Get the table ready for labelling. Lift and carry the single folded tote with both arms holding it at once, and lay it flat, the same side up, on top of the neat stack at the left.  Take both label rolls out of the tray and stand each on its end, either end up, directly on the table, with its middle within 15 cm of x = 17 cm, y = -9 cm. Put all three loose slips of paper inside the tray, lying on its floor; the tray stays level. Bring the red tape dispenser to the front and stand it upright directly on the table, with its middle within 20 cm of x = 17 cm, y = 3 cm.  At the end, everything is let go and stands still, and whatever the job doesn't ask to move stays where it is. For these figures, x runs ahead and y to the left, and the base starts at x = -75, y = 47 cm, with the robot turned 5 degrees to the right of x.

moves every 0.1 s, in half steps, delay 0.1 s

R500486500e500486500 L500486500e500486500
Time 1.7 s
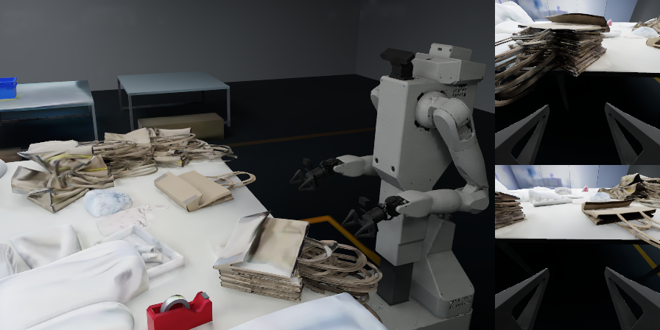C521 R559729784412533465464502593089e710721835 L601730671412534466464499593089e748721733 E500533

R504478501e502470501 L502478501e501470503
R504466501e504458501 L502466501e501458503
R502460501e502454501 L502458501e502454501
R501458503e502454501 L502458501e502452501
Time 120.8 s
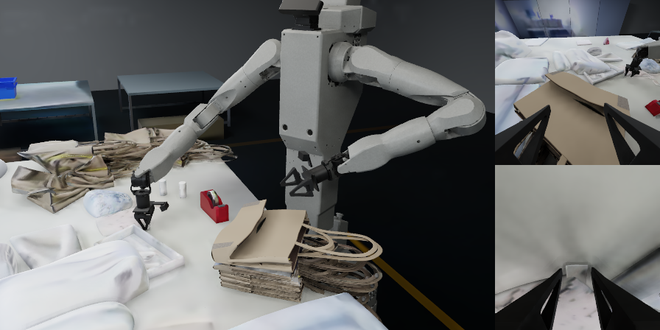C521 R393745709504600501490501401046e456647783 L534668629409532473472501596085e681605629 E500552

R500506503
R501506502
R500506503500500500482
R500506503500500500482
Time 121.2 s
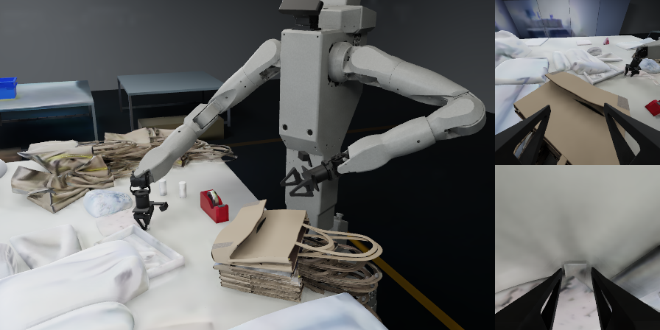C521 R392745710504600501490502401042e456647783 L534668629409532473472501596085e681605629 E500552

R502504499498502501490
R504504502
hold
hold
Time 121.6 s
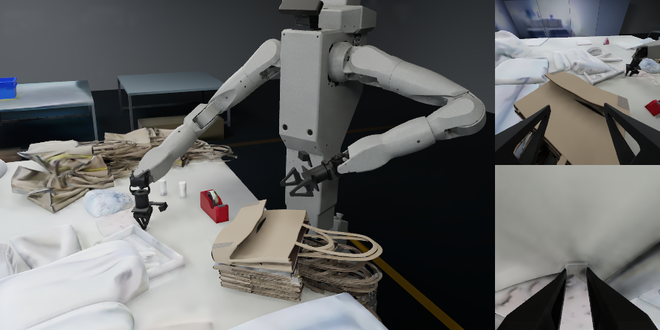C521 R391745709503600500489501401031e456647783 L533668629409532473472501596085e681605629 E500552

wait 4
R507492499
R514484499
R537476498
R547470503
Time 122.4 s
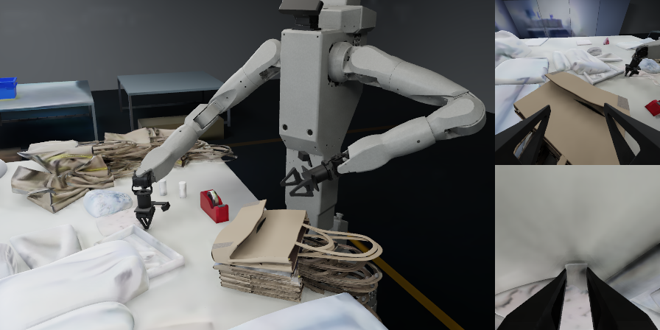C521 R396744707504600500490501401031e456647785 L533668629409532473472501596085e681605629 E500552

R539450507
R529434507
R512432477498510501500
R503444453500520503500
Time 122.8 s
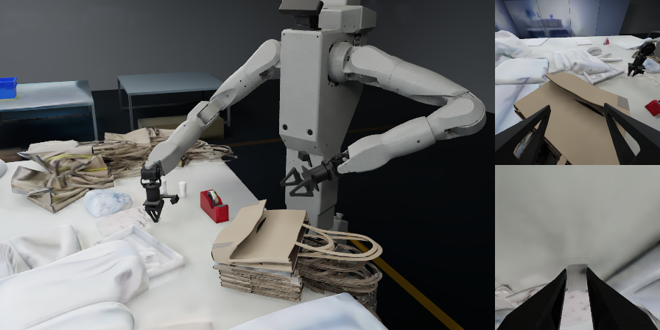C521 R405733707504600502487502401031e457646791 L533668629409532473472501596085e681605629 E500552

R507466404497532503500
R521486364494538499500
R530498344493540498500
R529500352496540498500
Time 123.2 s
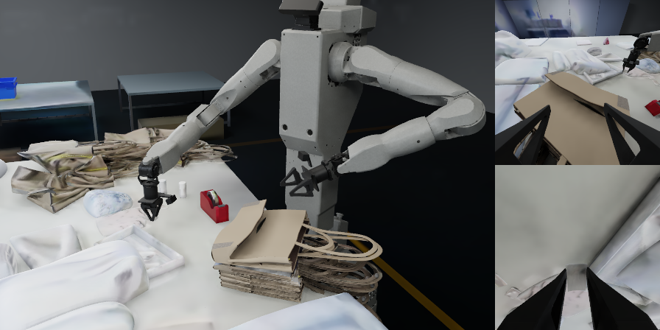C521 R406729687504600500462501407031e458648779 L533668630409532473472501596085e681605629 E500552

R515498405497524500500
R512496407498526501500
R504498401500536503500
R505502424500526500500
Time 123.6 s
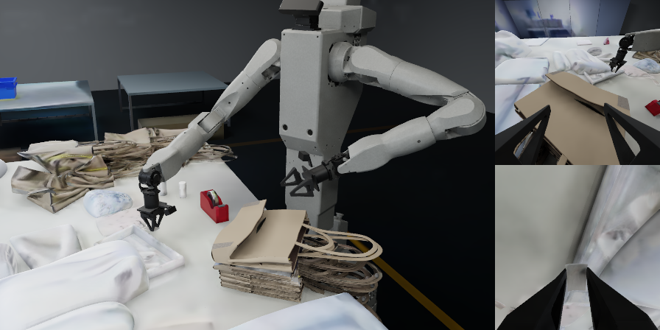C521 R409729670503600499445500416031e462651762 L534668629409532473472501596085e681605629 E500552

R519500410496520498500
R513504402498528501500
R504518419501528502500
R513520425497518500500
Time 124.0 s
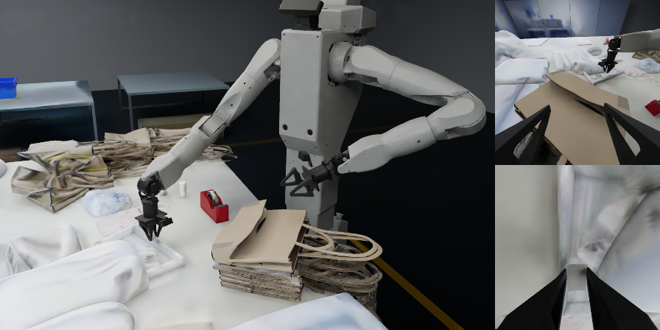C521 R411732653502600499429501429031e467650743 L534668629409532473472501596085e681605629 E500552

R507534458497508500500
R498546488
R493544503
R496544508
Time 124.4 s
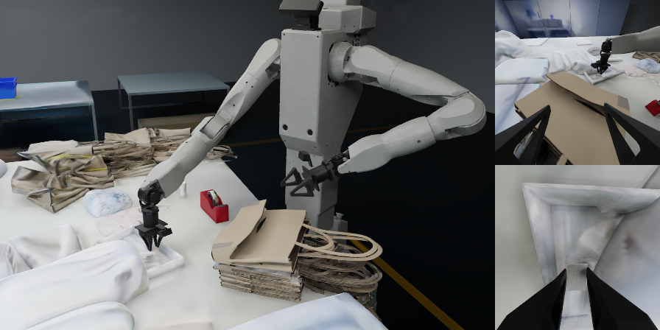C521 R412736645502600496427499432031e470648732 L534668629409532473471501596085e681605630 E500552

R497530503
R503522497
R497506493
R494502492
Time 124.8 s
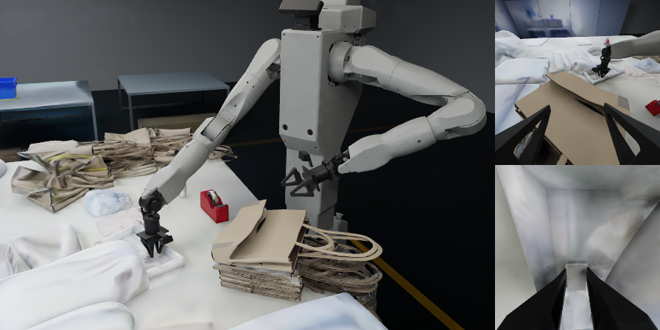C521 R413744648503600498427501432031e472647728 L534668629409532473471501596085e681605630 E500552

R495502497498500501511
R496502501500500500511
R497502500500500500508
hold
